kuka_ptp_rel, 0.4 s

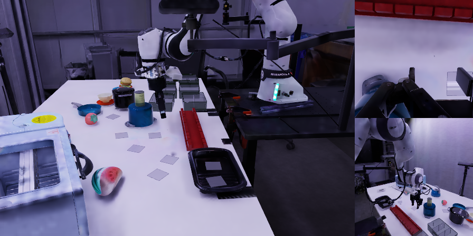R joints -12 33 25 -122 -20 142 23, 508 141 71, -16 -1 -99, -9 100 1, 62. Camera 500 1313 534, -4 -92 -38, -100 5 0

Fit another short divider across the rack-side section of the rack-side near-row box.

PTP_REL {A1 8.43, A2 5.29, A3 -4.77, A4 4.57, A5 -5.22, A6 6.73, A7 7.70}
GRIP(61.8)
